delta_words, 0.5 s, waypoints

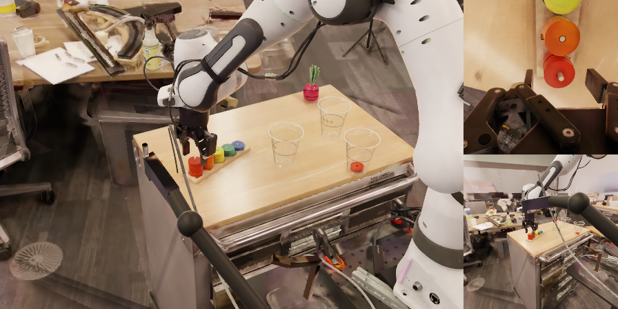R -95 852 1139, -3 100 -2, 72 1 -69, 64. Camera 913, 0 59 80, 100 0 0

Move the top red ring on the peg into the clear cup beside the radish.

R right 1 down 4 away 3 tipaway 1 cw 1 tipright 2 close 1
